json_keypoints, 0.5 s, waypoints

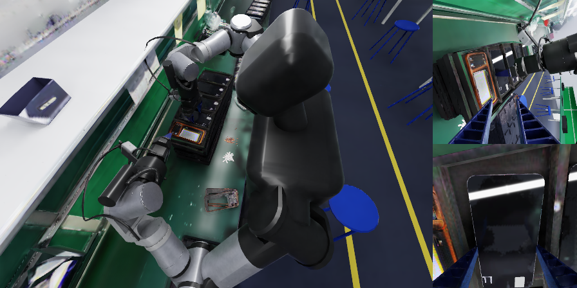R 355 -234 236, 0 -1 -100, -16 -99 1, 74. L 375 -1 372, 19 -90 -39, -29 -43 86, 33. Camera 127 285 884, 12 -50 -86, -97 -23 0
{"right": {"points": [354.7, -232.3, 355.7, 362.5, -187.6, 235.0, 347.0, -280.6, 236.4]}, "left": {"points": [351.7, 107.1, 419.0, 367.0, -12.3, 394.5, 382.1, 10.5, 349.4]}}

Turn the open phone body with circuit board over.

{"right": {"points": [354.9, -231.9, 381.7, 359.3, -207.2, 261.3, 350.5, -260.1, 262.1]}, "left": {"points": [351.7, 107.1, 419.1, 367.2, -12.1, 394.2, 382.0, 10.3, 349.9]}}
